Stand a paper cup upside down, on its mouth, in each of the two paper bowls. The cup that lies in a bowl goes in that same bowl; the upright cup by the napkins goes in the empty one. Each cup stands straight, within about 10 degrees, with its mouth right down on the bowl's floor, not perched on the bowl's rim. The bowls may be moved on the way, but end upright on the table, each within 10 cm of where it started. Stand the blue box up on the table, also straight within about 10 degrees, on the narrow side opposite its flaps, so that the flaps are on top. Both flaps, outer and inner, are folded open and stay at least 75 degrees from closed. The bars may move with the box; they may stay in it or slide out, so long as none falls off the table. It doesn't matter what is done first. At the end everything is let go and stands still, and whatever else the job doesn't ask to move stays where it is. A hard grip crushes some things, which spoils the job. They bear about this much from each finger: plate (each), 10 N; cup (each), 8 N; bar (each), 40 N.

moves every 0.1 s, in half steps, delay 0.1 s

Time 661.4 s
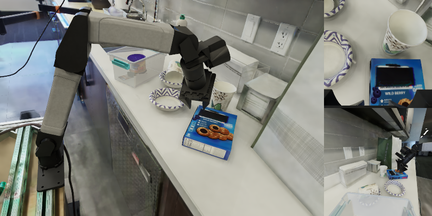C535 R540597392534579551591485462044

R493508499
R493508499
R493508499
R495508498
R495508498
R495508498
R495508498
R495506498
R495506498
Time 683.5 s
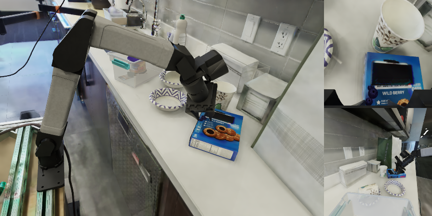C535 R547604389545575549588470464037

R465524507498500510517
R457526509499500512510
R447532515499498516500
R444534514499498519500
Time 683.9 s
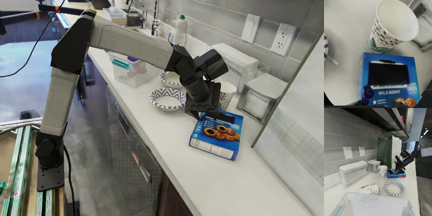C535 R549603388549573548586466463054

R442534515500498521500
R442534515500498521500
R442534515498498522500
R442534515499498523500
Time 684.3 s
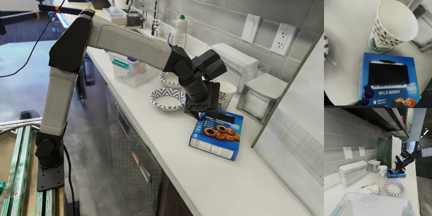C535 R549603388550572548586465463054

R442534515499498523500
R442534515499498523500
R444534514499498523500
R444534514499498523500
R444534514499498523500
R442534515499498523500
R443534517499498523500
R442534515499498523500
R444534514499498523500
R444534514499498523500
R500500500500500500500
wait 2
R497500506
R495494507
R495488507
R490484507500498509500
R489480508501498515500
R484482508502498526500
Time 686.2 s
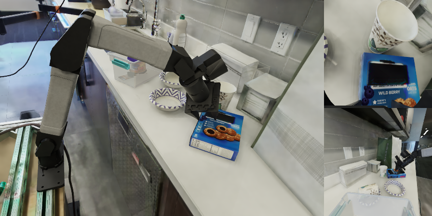C535 R550603389548574548587467463054

R477484508503498532500
R471486509506498537500
R465484507507498539500
R463484506508498536500
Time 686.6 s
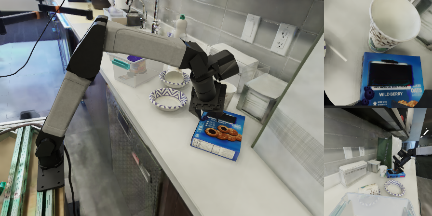C535 R551604389537580547591480464054

R461482507508498532500
R461484507508498523500
R461486507507500517500
R461492507507500512500
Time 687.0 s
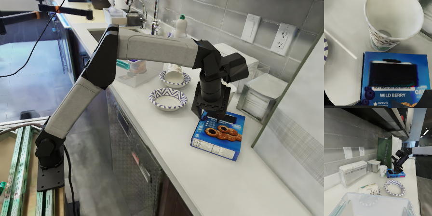C535 R550605389528583549593489464054

R467498506506500511500
R469504505505500509500
R471504504505500509500
R471508504502500508500
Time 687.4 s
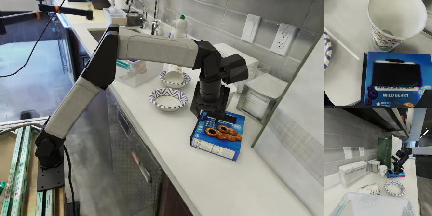C535 R549606390527582551593492464054

R477512503501502506500
R478518501
R479518500499502507500
R480518501499502507500
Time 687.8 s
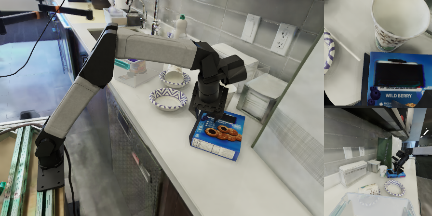C535 R549606390527581552593491465054

R480518501498502508500
R481518499498502508500
R481518499498502508500
R480518501498502508500
R480518501498502508500
R479518500498502508500
R480518501498502508500
R480518501498502508500
R480518501498502508500
R480518501498502508500
R480518501498502508500
R480518501498502508500
R480518501498502508500
R480518501498502508500
R480518501498502508500
R479518500497500506506
R478520501496498505506
R475520500495492503505
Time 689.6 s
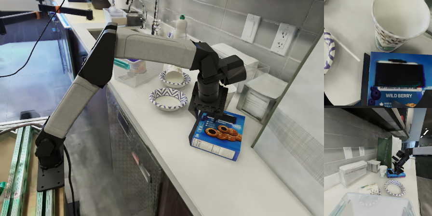C535 R548606390527581552593491465058

R475520500493488499500
R472522499492484498517
R470522500492484498517
R472522499489484497509
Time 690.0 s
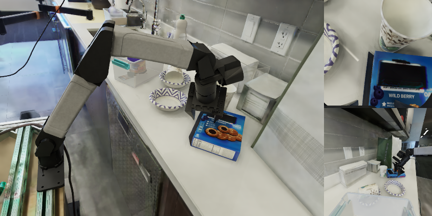C535 R547606390527580553595487471075

R476522497489484497500
R475522495489486497500
R472520494490486498500
R473518496492490502500
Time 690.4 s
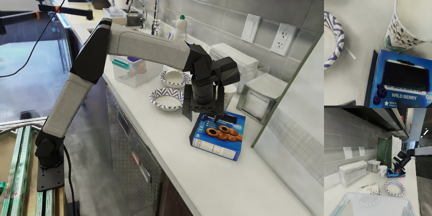C535 R546607389528580553596480479075

R474516498494494506500
R472500499495498507500
R470484500496500509500
R467466502497502506500
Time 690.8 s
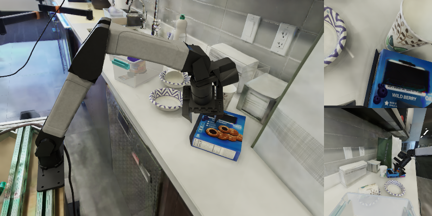C535 R546607389528580553596479482075

R465448503496504505500
R462448509497512495460
R459448517499518485460
R456450519501518484467
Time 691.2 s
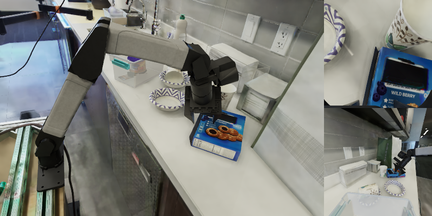C535 R547607388532581549595474480040

R454454524505518484489
R463460524507520483508
R475456525507522474500
R475456525507518478500
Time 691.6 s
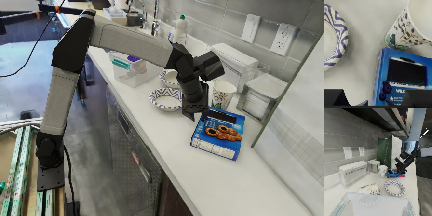C535 R543607389542579545590466474029

R473456526508518480500
R475456525510516481500
R475456522512512485500
R475454520511508490500
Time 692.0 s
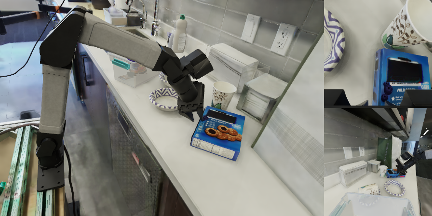C535 R542607391552575541585459468029

R476456519511504494500
R475456518511502494500
R474456519511502494500
R475454520509500495500
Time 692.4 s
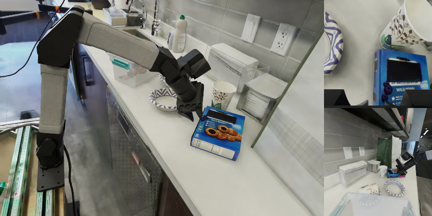C535 R542607391553575540584458466029

R479456516509500495500
R487460509506500494500
R491470500504500495500
R495486498
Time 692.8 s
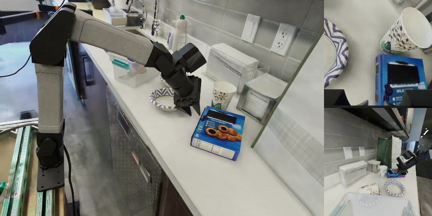C535 R540601393556572542583457464029

R496502500
R497510499
R497508499
R499508498
